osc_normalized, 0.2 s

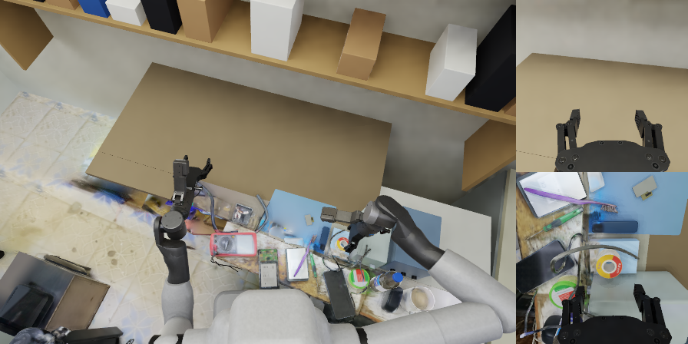R 312 -290 155, 2 8 -100, 95 -32 -1, 65. L 571 217 262, 96 -17 -24, -17 -99 0, 72. Camera 50 26 1245, 43 -1 -90, -3 -100 0

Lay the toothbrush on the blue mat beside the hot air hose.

[-0.020, 0.145, 0.087, -0.001, -0.004, 0.200, -0.82, 0.000, 0.000, 0.000, 0.000, 0.000, 0.000, -1.00]
